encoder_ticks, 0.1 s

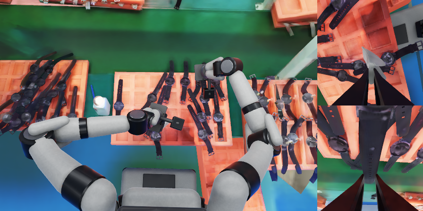R joints -39 33 -30 -84 -90 -66 -44, 553 -168 109, 34 4 -94, -12 99 0, 19. L joints -59 46 -79 -133 1 54 -46, 320 9 141, 6 -25 -97, -95 27 -13, 8. Camera 53 15 1171, 31 1 -95, 4 -100 1
1602,2419,1703,1087,1030,1296,1546,19,1379,2576,1144,537,2059,2657,1530,8

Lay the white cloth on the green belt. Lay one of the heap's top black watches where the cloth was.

1616,2455,1689,1034,1082,1316,1500,11,1369,2628,1150,546,2053,2592,1539,1
